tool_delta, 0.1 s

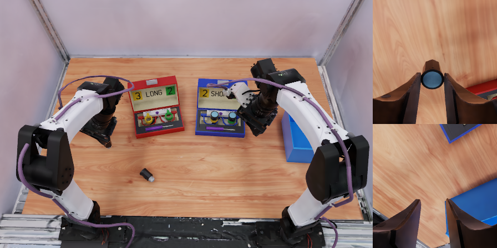R 213 787 473, -20 97 15, 59 -1 81, 35. L -295 845 474, -44 89 6, 22 5 97, 29. Camera 942, -2 85 53, 100 2 0

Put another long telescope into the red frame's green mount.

R500500500500500500499 L483525474494500504489
